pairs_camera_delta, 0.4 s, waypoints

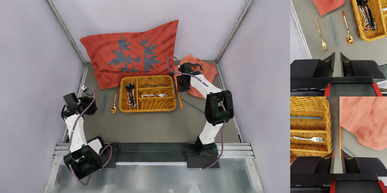R 246 -45 1023, -6 10 99, 100 -5 6, 20. L -323 72 927, 21 -23 95, 96 20 -17, 18. Camera 963, -4 -50 -86

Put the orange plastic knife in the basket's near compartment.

R: position x=+10 y=-1 z=-3 rotation rx=+0.2 ry=-0.8 rz=-1.1 grip=+1 | L: position x=+0 y=+0 z=+0 rotation rx=-0.1 ry=+0.1 rz=+0.1 grip=-1
